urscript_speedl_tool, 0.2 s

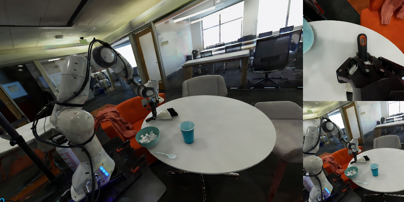R -110 522 876, -23 97 -3, -14 -1 99, 37. Camera 550, -10 37 92, 97 25 0

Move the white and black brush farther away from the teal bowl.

speedl(in_tool([-0.004, -0.001, 0.011, 0.00, 0.00, 0.00]), a=5)
rq_move(255)
